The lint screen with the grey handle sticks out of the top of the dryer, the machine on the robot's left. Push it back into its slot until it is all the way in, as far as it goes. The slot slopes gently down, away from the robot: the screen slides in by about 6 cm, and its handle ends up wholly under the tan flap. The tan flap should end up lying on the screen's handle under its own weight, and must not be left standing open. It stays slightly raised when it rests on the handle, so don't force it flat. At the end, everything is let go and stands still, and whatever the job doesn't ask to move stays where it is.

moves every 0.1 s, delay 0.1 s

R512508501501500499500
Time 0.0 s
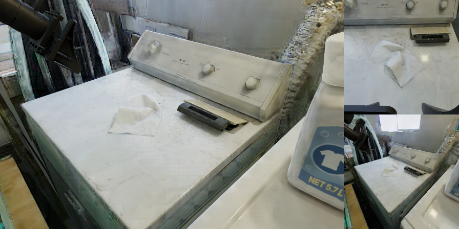C532 R438552391556568547565499424073

R524516502502500498500
R542531502503499497500
R554544502503498497500
R564551504504496495500
R572552508506495493500
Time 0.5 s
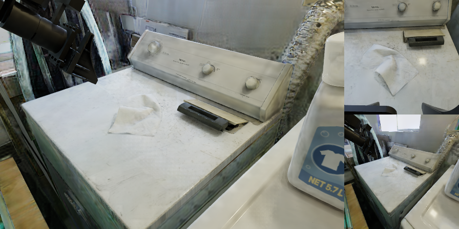C532 R453561388561564547562499421073

R577555511506494493500
R579558512507493493500
R577557512507493492500
R575556512507493492500
R570552514507494492500
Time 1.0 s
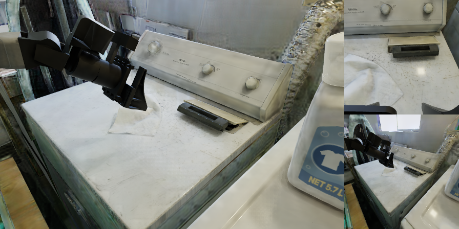C532 R480580389564557552563500423073

R566550515506494492500
R558543517506495493500
R554534519506495492500
R547521521506496492500
R541515521505497492500
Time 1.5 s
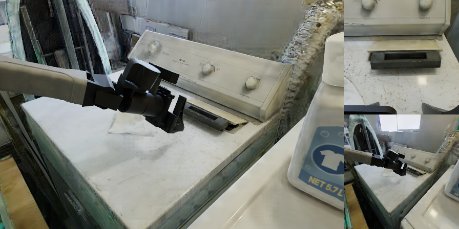C532 R504599395565548558567500425073

R532514519505498494500
R524518519505498496500
R518521518504498498500
R515523517504499499500
R513522517504499499500
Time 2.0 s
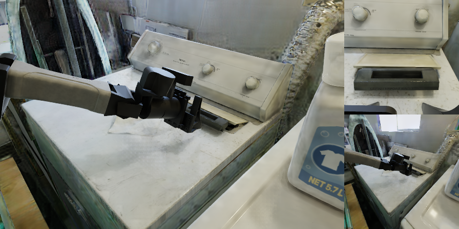C532 R515601400569539560567497425073

R511522519504498500500
R511522519504498500500
R511523519504499500500
R511524518504499500500
R511525519504499500500
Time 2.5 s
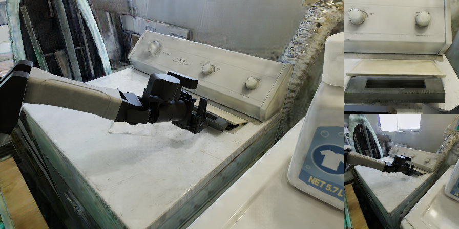C532 R520603404571534562567497426073

R512526519504499500500
R513527520504499499500
R512527519504499499500
R512528519504499500500
R510527517503499500500
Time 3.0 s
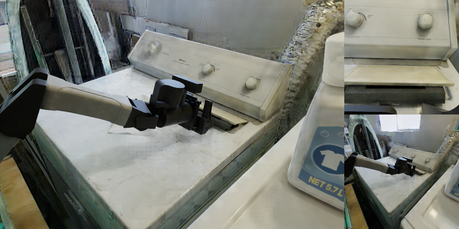C532 R525606409572527564567498426073

R509526515
R507527514502500501500
R506529514
R504530513
R504530513501500503500
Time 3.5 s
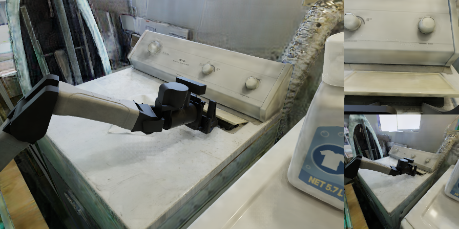C532 R529607413572522566568498426073

R503531512501500503500
R502531511501500503500
R500531509500500504500
R499530509500500504500
R499530509500500504500
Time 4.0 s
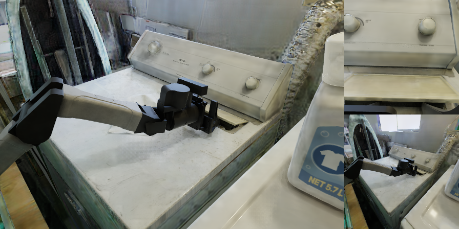C532 R531607414572520566568498427073

R499530509499500504500
R499530509499500504500
R499530509499500504500
R499530509499501504500
R499530509499501504500
R495520504499501504500
R490510500499501504500
R480501491499501504500
R470492481499501504500
R461479471499500504500
R459468464
R465465465
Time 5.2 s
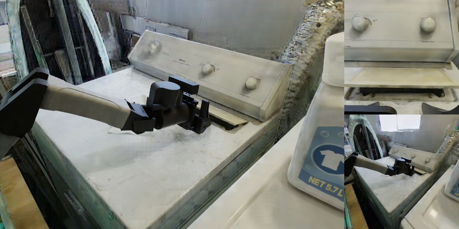C532 R520603409571523566568500426073

R471468466
R480483475
R482499484499499503500
R486513492498498505500
R489519495498498506500
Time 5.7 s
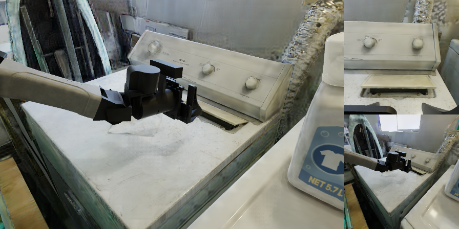C532 R514588401574518565567498425073

R491517495498498505500
R492516495498499505500
R492516495498499505500
R492516495498499505500
R493514495498499504500
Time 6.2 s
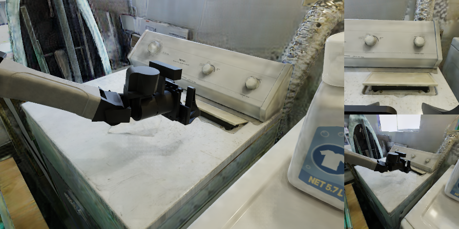C532 R512591400573520566567499426073

R495508496499499503500
R497503497
R498499499
hold
hold
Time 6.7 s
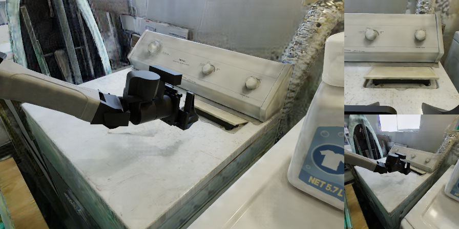C532 R511592399572522566568500427073

hold
R500503501
R500502501
R500502501
R501502501
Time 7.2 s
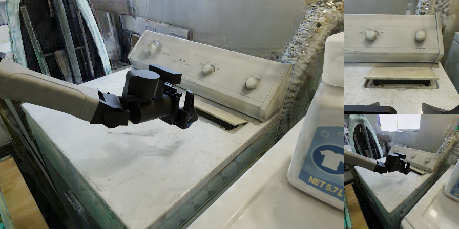C532 R511592399571522566568500427073

R501502501
hold
hold
hold
hold
